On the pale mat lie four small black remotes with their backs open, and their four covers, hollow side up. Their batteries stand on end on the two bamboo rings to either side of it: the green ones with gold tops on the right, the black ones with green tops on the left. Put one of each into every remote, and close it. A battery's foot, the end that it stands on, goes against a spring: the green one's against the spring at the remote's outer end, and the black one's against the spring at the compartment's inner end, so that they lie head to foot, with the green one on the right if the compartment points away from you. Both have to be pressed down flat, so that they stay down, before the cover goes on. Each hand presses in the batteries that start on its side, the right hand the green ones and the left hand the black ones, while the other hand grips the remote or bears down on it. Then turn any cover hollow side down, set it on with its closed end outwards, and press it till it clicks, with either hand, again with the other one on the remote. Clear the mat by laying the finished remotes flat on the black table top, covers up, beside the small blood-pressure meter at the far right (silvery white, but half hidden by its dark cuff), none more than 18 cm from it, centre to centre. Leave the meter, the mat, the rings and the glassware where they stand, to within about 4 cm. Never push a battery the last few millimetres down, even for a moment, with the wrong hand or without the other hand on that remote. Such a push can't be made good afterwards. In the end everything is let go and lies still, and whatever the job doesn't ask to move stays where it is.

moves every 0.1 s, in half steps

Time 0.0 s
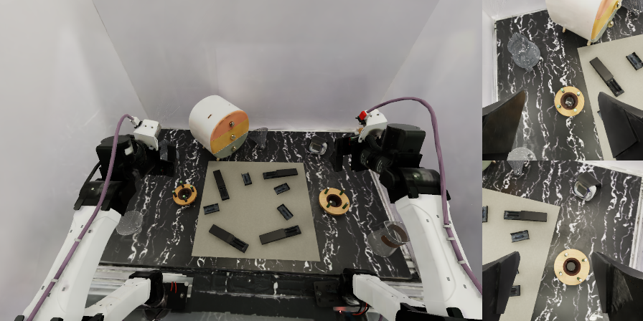C552 R576628355486547587598496518089 L434628357516539591597510478089

R497506504500496500467 L500502500498502502463
R493514507500492500467 L502502502497506505463
R480530517502480502477 L505514505491512513474
R466540526504468503500 L507522505486518520500
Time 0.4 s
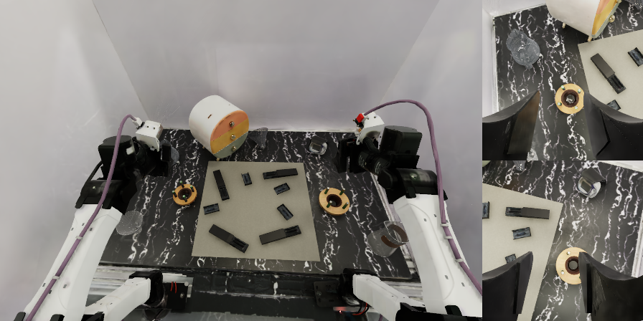C552 R575632355482550585598498522056 L434631357516543589597512477052

R455548540507456504500 L513530507481528525500
R450548547511448504500 L517526507480534529500
R459526541513458505500 L515510505487528524500
R457524540517454505500 L518514503485530524500
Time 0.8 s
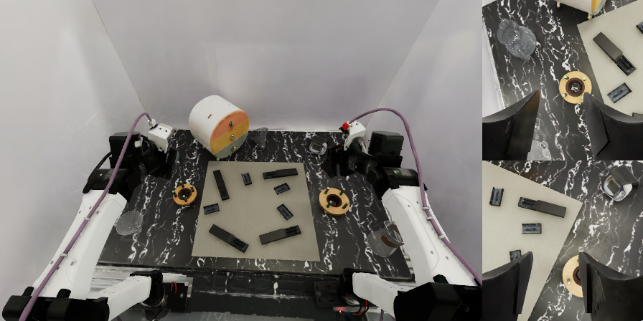C552 R569643359467552579593502538056 L434638358519554582592518466052

R453524542519450506500 L518518502482532527500
R460516535518458503500 L520510502487530522500
R456530536516456503500 L522518502485532524500
R450530535517452505500 L521524498483534525500
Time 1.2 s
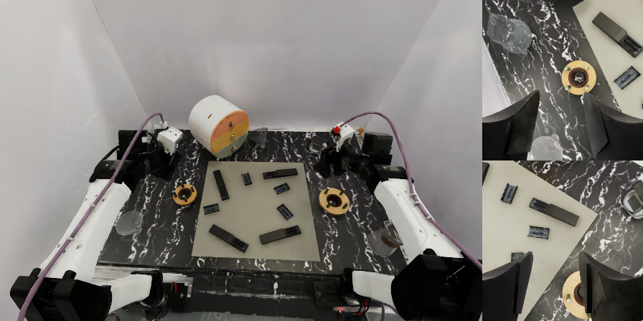C552 R564649363451549573584505553056 L435643359520564574586524455052

R457520530518458503500 L520512502486530520500
R450528535517452505500 L522518504484532521500
R446526538519448506500 L520524502481534525500
R438534545521440508500 L522530502478538528500
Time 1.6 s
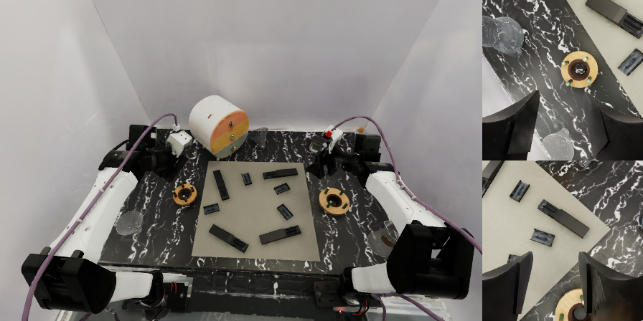C552 R558658368435546561571506570056 L437649360522575562575528440052

R436540546519438508500 L522536502475540532500
R448510537523450507500 L515524499481530525500
R448500537527450507500 L511522498480530527500
R446502536527446509500 L509522498480532527500
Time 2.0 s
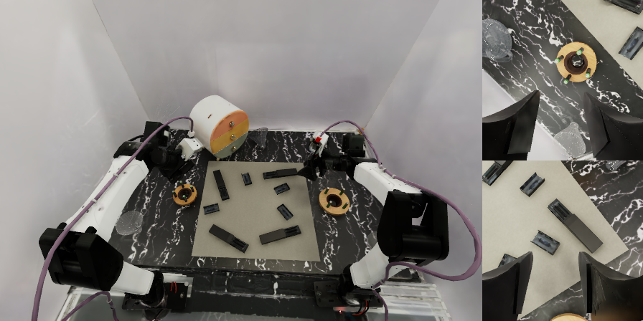C552 R552668373422543546554507584056 L439655360520585549562528427052

R454496536523454509500 L510514500485526524500
R449520531516452509500 L511524498481528525500
R447530518510448510500 L509528496478530528500
R454516515510456510500 L508518500484526521500
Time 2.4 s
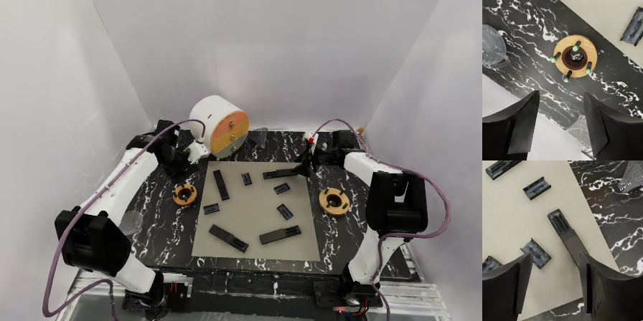C552 R548673379415539534538503592056 L440660361516590540551527418052

R450526515508452512500 L510524500481528525500
R448534506506450513500 L509528498478530526500
R456518508506458513500 L508516500481526523500
R452530505504456513500 L509524498479528524500
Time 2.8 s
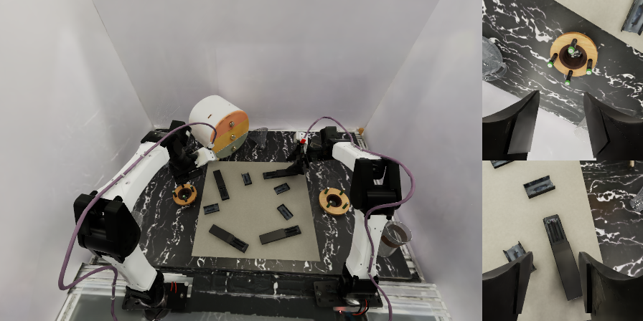C552 R542682385409538515517501599056 L441666362509596527537522410052

R450536494499452514500 L505528493476530528500
R450534504503452517500 L509534496471536533500
R453542493499456516500 L511540496469538535500
R464536464489468514500 L509542494469538535500
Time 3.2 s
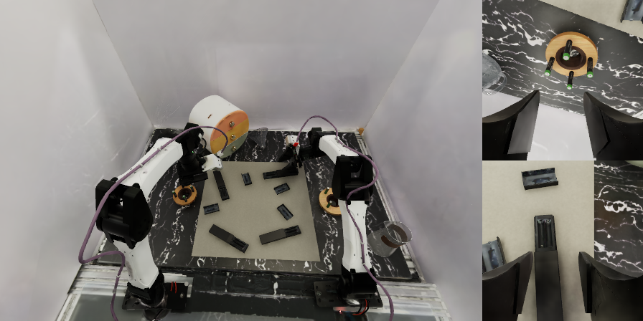C552 R536693390407537497495496600056 L444673363499599515521514403052

R474518458485480513500 L504540491469536535500
R483492464487490514500 L500534490474532529500
R486476477491496515500 L499530494478526526500
R488470489495498513500 L498530491482520519500
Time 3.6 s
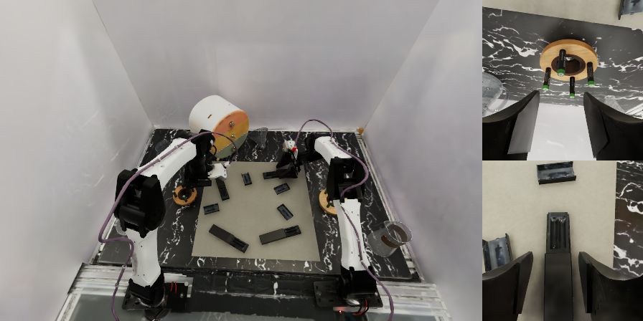C552 R535696386407536490489500599056 L444681363488599504507505400052

R487474493495500513500 L498528491487514512500
R487476493495500513500 L500518492490510508500
R487480493493500513500 L500518492493508505500
R489482494496500511500 L500524492493506505500
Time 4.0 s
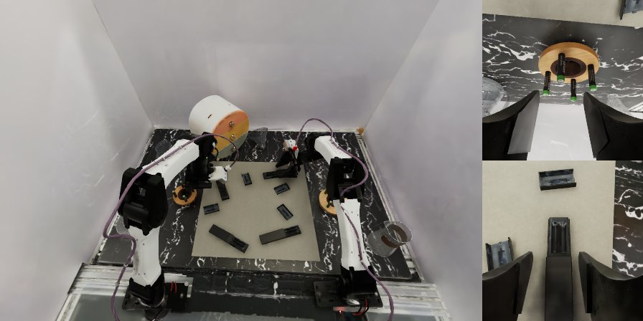C552 R534695386406533489489500599056 L444684364485599502504503400052

R493488496496500507500 L500526492493506505500
R495492495 L501528494493504505500
R496496497 L501526494493504503500
L501526494493504503500
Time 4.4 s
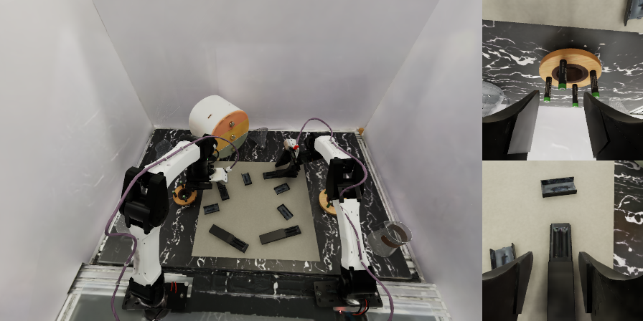C552 R533693385405529489489501599056 L444687364485599502504503400052

L499526494493504503500
L499526494493504503500
L500522492493504503500
L498518491493504505500
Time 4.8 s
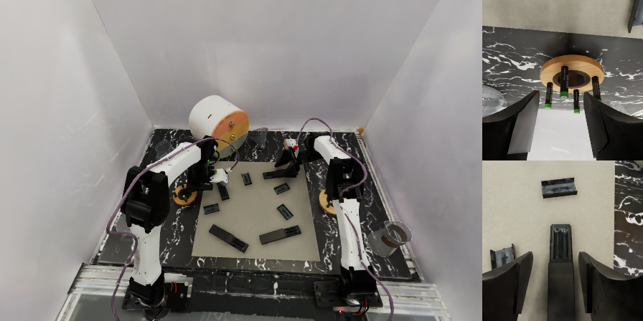C552 R533693385405529489489502599056 L444689365485599503504503400052

L498514489493504505500
L498512489493504505500
L498510487493504503500
L498508487491504502500
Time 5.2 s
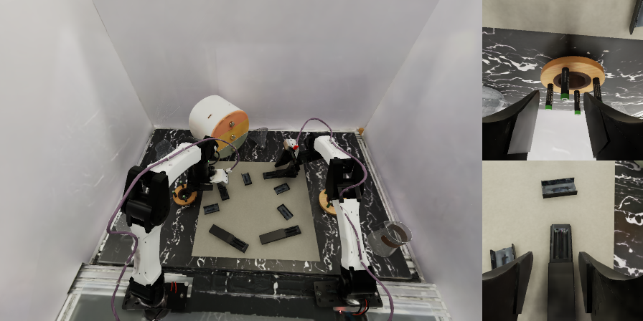C552 R533693385405529489489502599056 L444690365485599502503503400052

L498508487491504502500
L500504492493504503500
L501500494
L501496494
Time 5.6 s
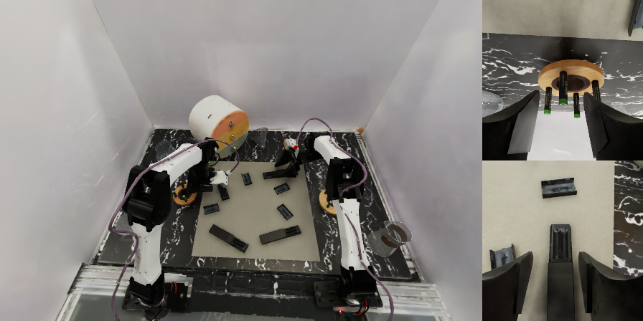C552 R533693385405529489489501599056 L444691364484599501502501400052

L501496496
L500496498
L500496500
L500496500
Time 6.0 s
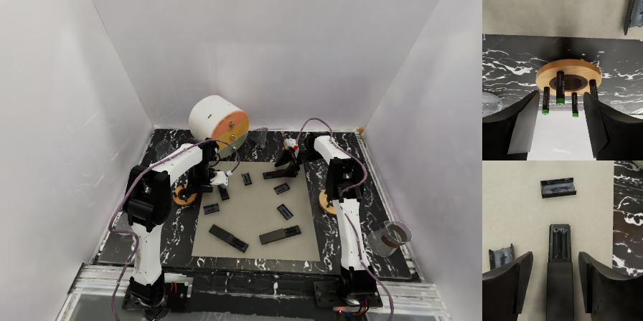C552 R533693386405529489489501599056 L444691363484599499501500400052

L500496502
L502496502
L502496502
L501496504
R506506501501500494500 L503496505
R510510502502500492500 L503498507504498499500
R520518504501500484500 L505498507
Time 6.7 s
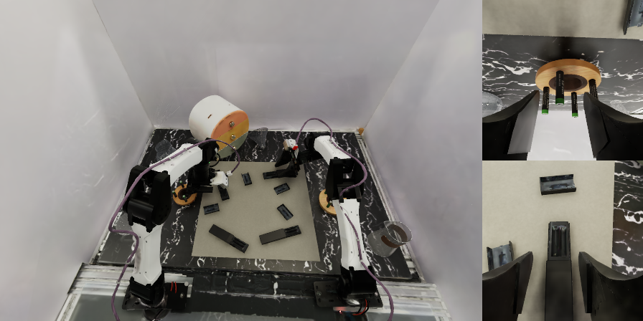C552 R534694386406532489488500599056 L444691363483599499501499400052

R526524505502500478500 L504498509
R527530505503498474500 L504498509
R527532507503498472500 L502498509
R523526507503498476500 L503498507
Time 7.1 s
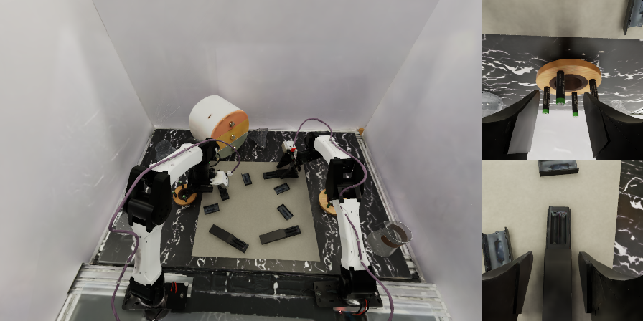C552 R537698387410542488486499599056 L444691363483599500501500400052

R520522504500500480500 L503500507
R514518501498500487500 L503500507
R511514498497500493500 L503500507
R507508497 L501500504
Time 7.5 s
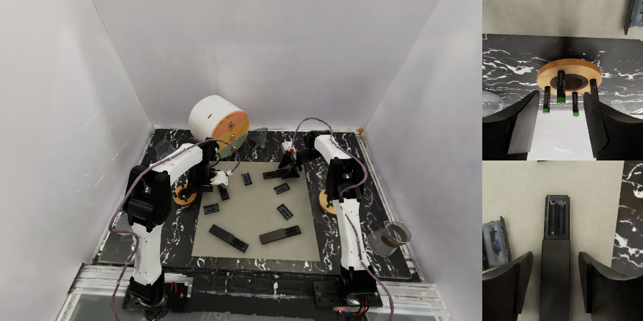C552 R538699387413548488486498599056 L444691364484599500501500400052

R503506496
R503508495
R503508495
R501508494
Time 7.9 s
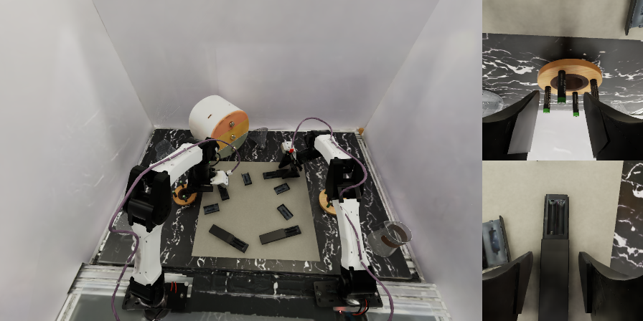C552 R538700388413548488486498599056 L444691364484599500502501400052

R501506494
R501502496
hold
hold
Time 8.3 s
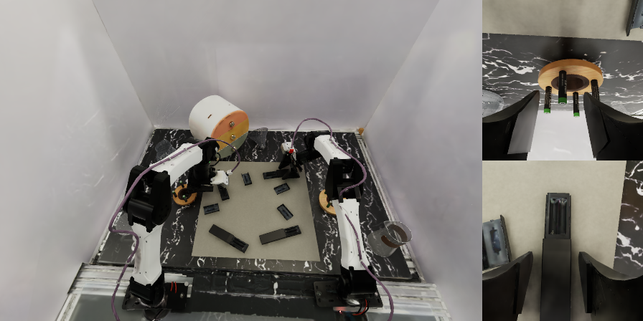C552 R539700387413548488486500599056 L444691364484599501502501400052

hold
hold
hold
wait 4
R502500500500500500462 L500500498500500498460
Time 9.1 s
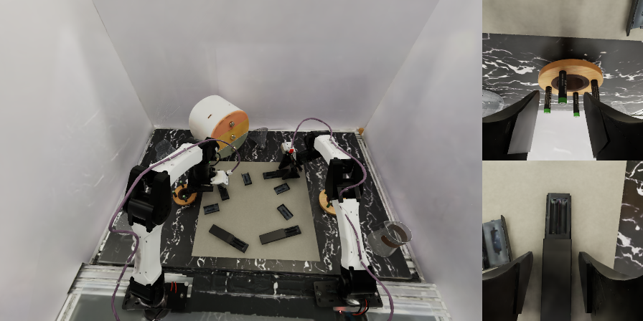C552 R539700387413548488486500599051 L445691364484599501502501400046

R502500500500500500462 L500500498500500498460
R500500500500500500473 L500500498500502498460
R500500500500500500485 L498500498498500500487
R500500500500500500485 L498500498498500500491
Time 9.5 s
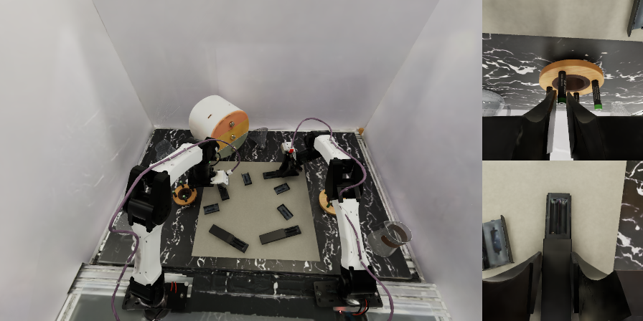C552 R539700387413548487486500599034 L445691364484599501502501400010

R500500500500500500485 L499500496498500500492
L498500498498500500492
R500490500 L500484502502500498492
R500480502502500498490 L501470506505500497492
R495464495 L503452505505500497492
R488452487 L505434505507500495492
R474440464504502501490 L515426497507502487492
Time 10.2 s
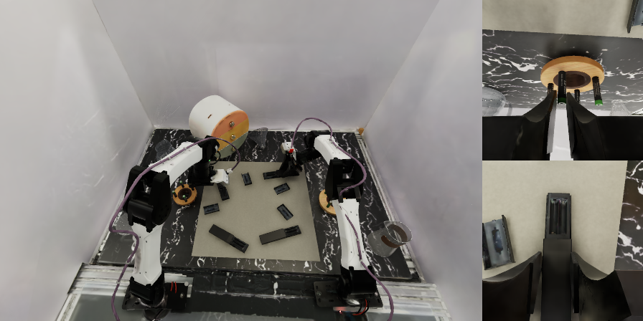C552 R539700386414549487486502599034 L445688365484599502502502400010

R460428443504504501490 L521428488506502481492
R466428457510504500490 L520440483504502480492
R453430468518504502490 L526456481503502476492
R449446468518504502490 L531474476500502471492
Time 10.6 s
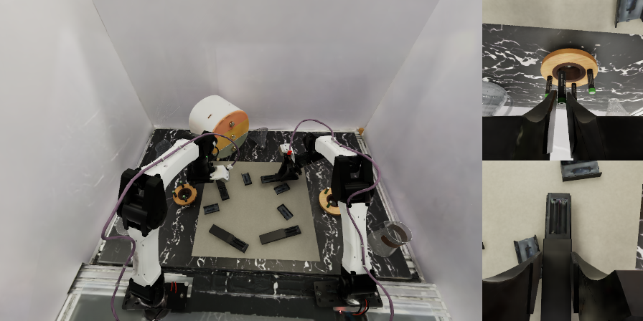C552 R535693376414549487488504599034 L447682363492600503502503400010

R446466442512506502490 L537484469498502467492
R457470461512506502490 L530488471499502473492
R454466466516506503490 L537490477502502468492
R453466468518508503490 L544490482505502464492
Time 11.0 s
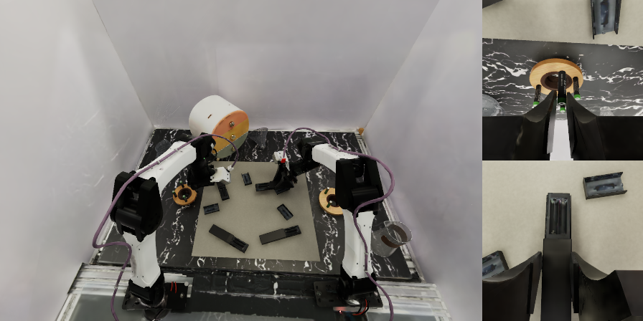C552 R528693366414550488489505599034 L451683358503600500502500400010

R447472447514508503490 L549492479506502458492
R456470463514506503490 L544488486507502465492
R450468466516506503490 L547486489507502463492
R450472464516508503490 L551488490508502461492
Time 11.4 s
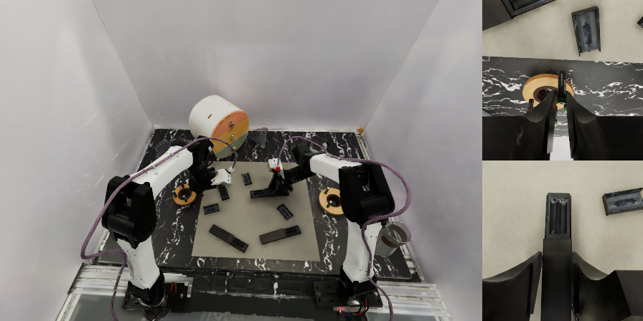C552 R522692356414550490491505600034 L456684354516599500502500400010

R449480441512508502490 L554492484507502456492
R457474461514508503490 L545488489507502465492
R450474466515508505490 L549486491508502461492
R450480466515510505490 L555486490509500457492
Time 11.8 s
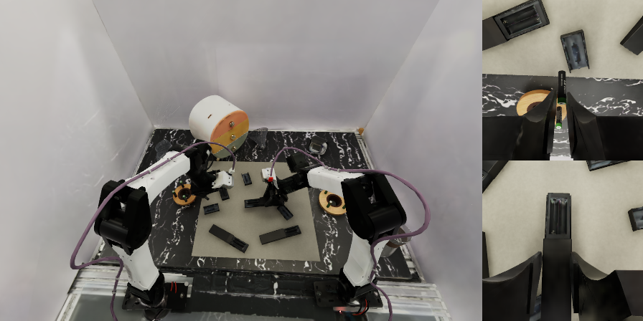C552 R516692346415552492493505600034 L461685350529596500501500400010

R452490452513510505490 L556488483507500454492
R450496453513510505490 L565488478507500446492
R447500461515510507490 L574484476508500438492
R461514482515510507490 L583484472507500432492
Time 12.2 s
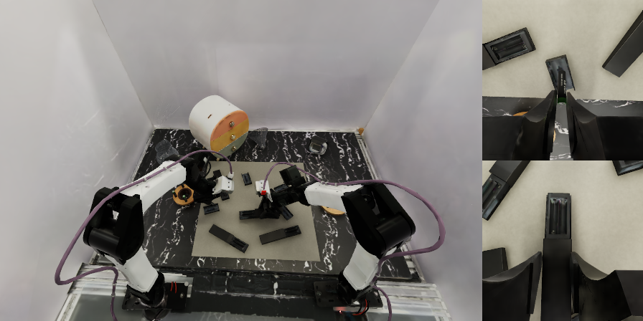C552 R510696335416553493495506600034 L467687344547588499500499400010

R473526495513510507490 L589482471508502430492
R481518513513508507490 L594478476508502428492
R484514517513506509490 L596476478508502426492
R489510514511504506490 L593476484510502431492
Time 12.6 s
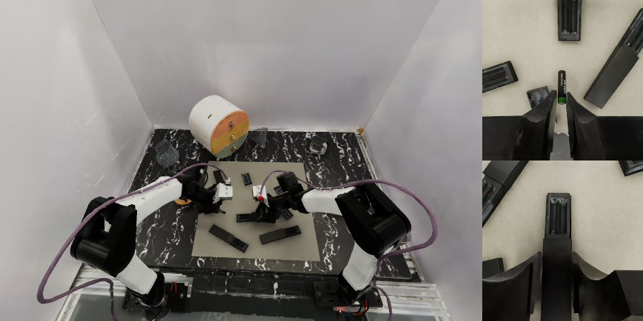C552 R508699334415552496497504600034 L475690337568573500502498400010

R494508509509502504490 L590476489510502437492
R497506504505502503490 L575468501512504451492
R498506500 L568472505512506462492
R498506500 L559476510510506469492
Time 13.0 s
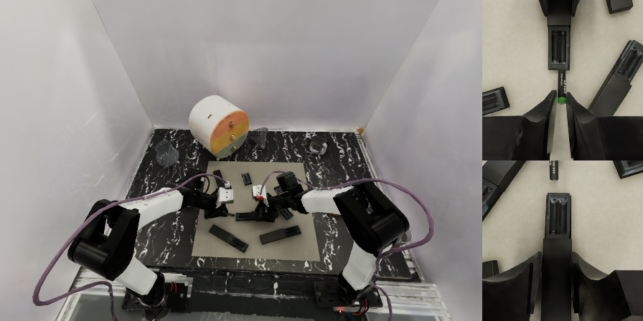C552 R507700335414551497498502600034 L483691335580560502503499400010

R498506498 L552488504507504475492
R498506498 L543496500502504480492
R498504498 L537502499501504484492
R500504498 L535502501501504486492
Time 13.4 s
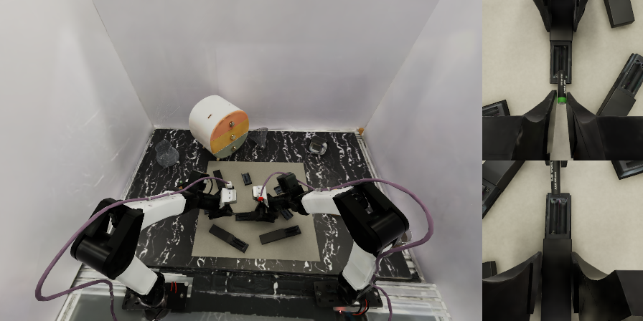C552 R507700335414550498498501600034 L487692336583556503504501400010

L533502498500506488492
L533502498500506488492
L529502500500506490492
L527502499500504490492
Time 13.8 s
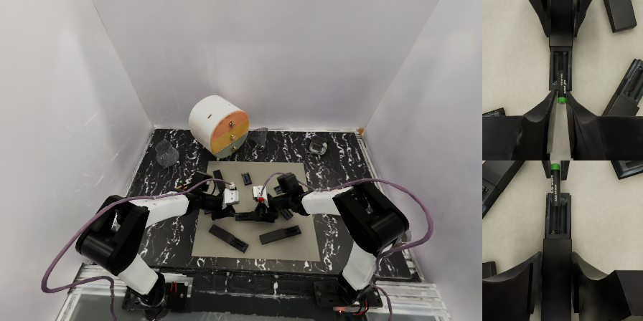C552 R507700335413550498498500600034 L489693336583555503503501400010

L523498498502504490492
L519496498502504490492
L517494497502504492492
L515494499502504492492
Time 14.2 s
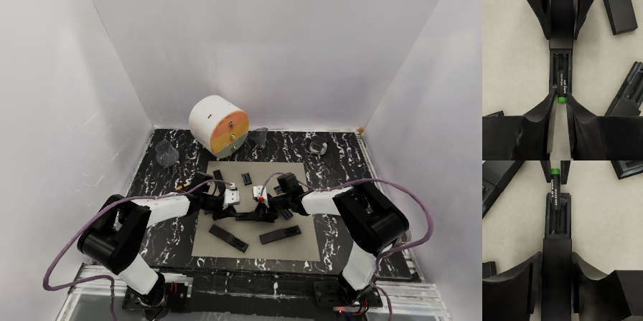C552 R507700335413550498498500600034 L490694336584554503503501400010

L515494497500506492492
L515494497502506492492
L513496496499506494492
L511494496499504494492
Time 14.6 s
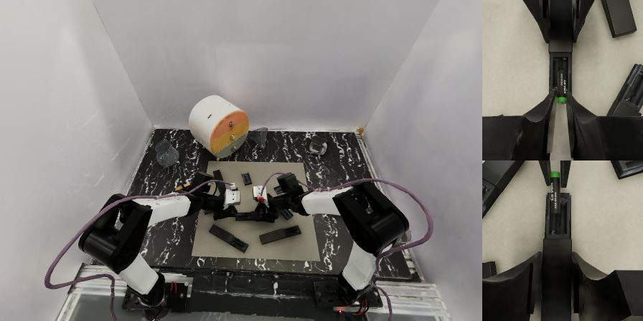C552 R507700335413550498498500600034 L492694336585553502502501400010

L507496497
L504496501
hold
hold
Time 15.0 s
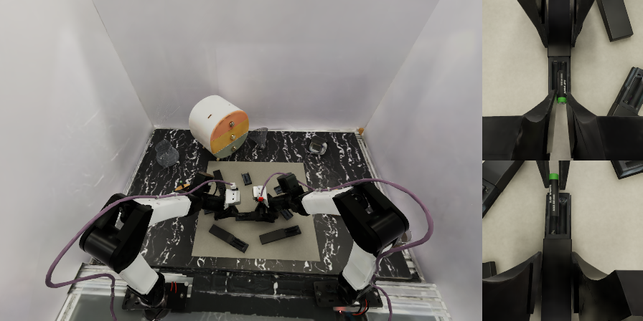C552 R507700335414550499498500600034 L492693336586551501501501400010

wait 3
L500502500
L500506498
L504510499500500498492
L509514498
L507512495
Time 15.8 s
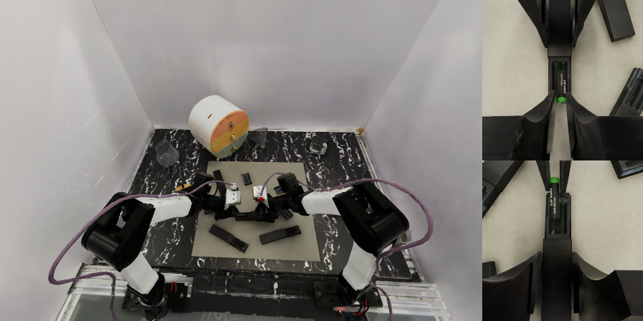C552 R507700335414550499499500600034 L493694336586551501501501400010

L509512496
L510510500
L510510500
L510512500
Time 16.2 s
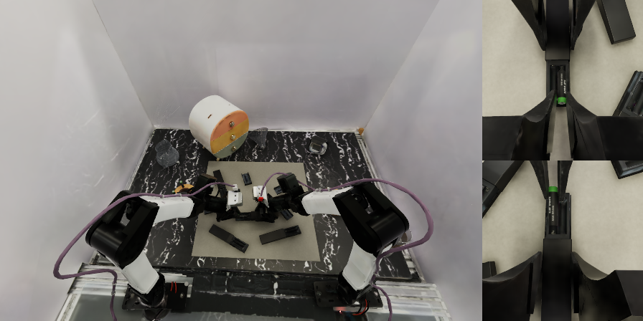C552 R507700335414550499499500600034 L494696335586550501501500400010

L506508501
L502506502
L500504502
hold
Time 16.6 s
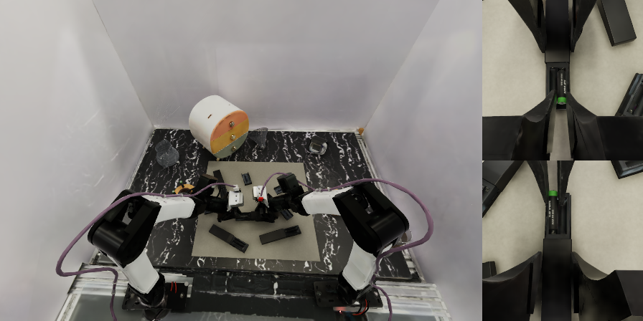C552 R507700335414550499499500600034 L495696335587550500500500400010

hold
hold
L498504500
L498504500
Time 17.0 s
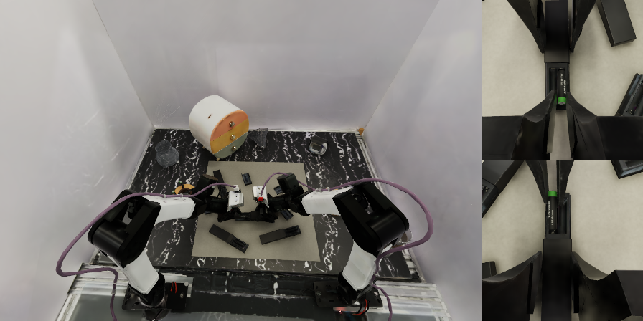C552 R507700335414550499499500600034 L496696335587550500500501400010

hold
hold
hold
hold
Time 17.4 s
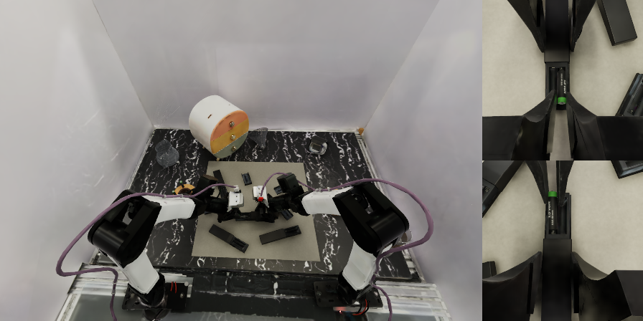C552 R507700335414550499499500600034 L495697335587550501501501400010

hold
hold
L500498502500498500514
L500498500500500500506
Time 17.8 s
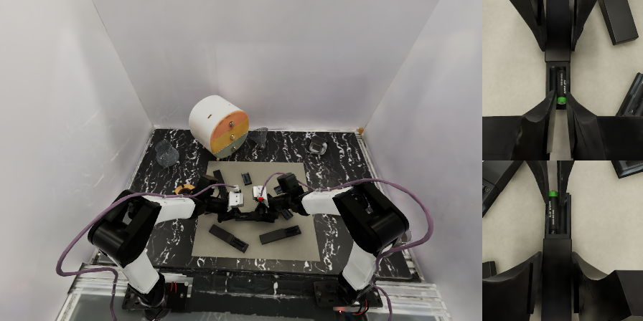C552 R507700335414550499499500600034 L495697335586550501501501400010

L500498500500500500505
hold
hold
hold
hold
L500500502
L498500502
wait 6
L498500500500498500493
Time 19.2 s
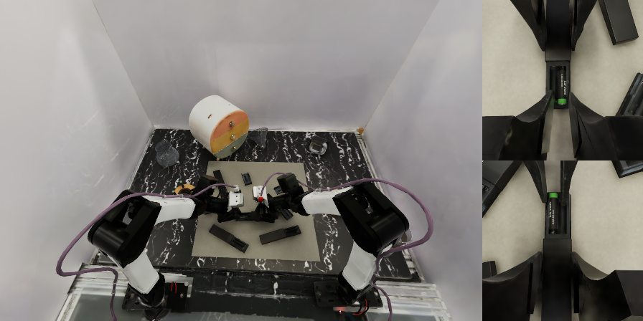C552 R507700335414551499499501600034 L495697335586551501501501400016

L498500500500498500493
hold
hold
hold
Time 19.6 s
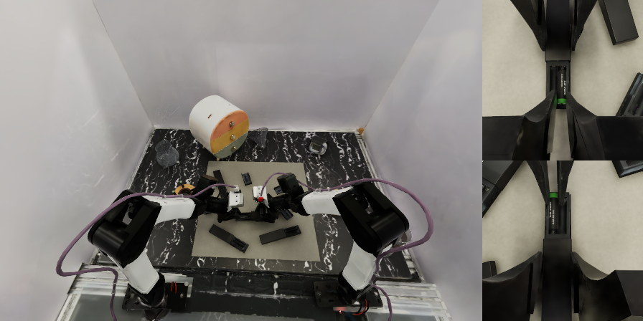C552 R507700335414551499499501600034 L495697335586550501501501400009

hold
L500504498
L502508498498500502500
L505512497495500503500
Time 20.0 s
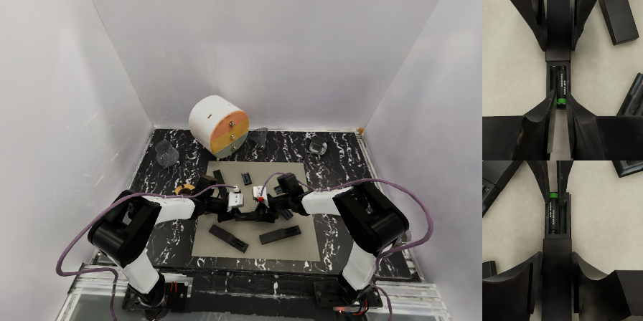C552 R507700335414551499499501600034 L495697335587550502501501400009

L509516496495500505500
L511520496493500505500
L513524494493500505500
L511524496493498505500
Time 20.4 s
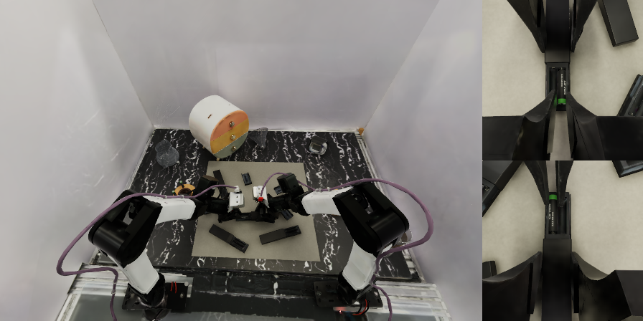C552 R508700335414551499499501600034 L496697335587550502501501400009

L509522496493498505500
L507522495493500505500
L507522495495500505500
L507522495495500505500
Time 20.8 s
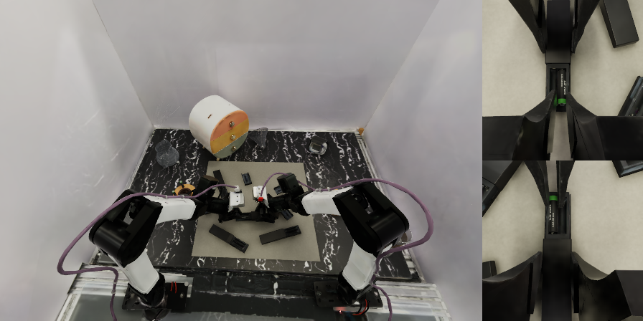C552 R508700335414551499499501600034 L496697335587550502502501400009

L507522495495500505500
L505522495495500505500
L505516495495502505500
L503516495497502505500
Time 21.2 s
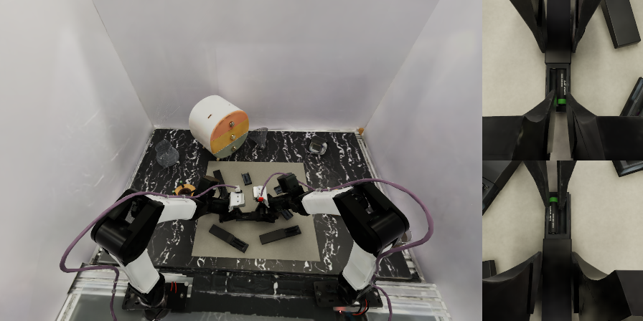C552 R508700335414551499499500600034 L497698335587550502503500400010

L503516495497502505500
L503516495497502505507
L503516495497502505507
L503516495497502505506
L502516490495502505500
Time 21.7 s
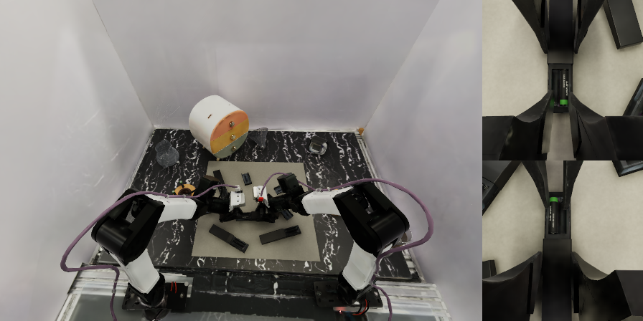C552 R508700335414551499499500600034 L497698336587550503503501400015

L502516490495502505500
L502516490495502505500
L504500493499502504500
L505484497504502501500
L506472499506502499500
L508458502511502496500
L506464501509502498500
L503468505507502497500
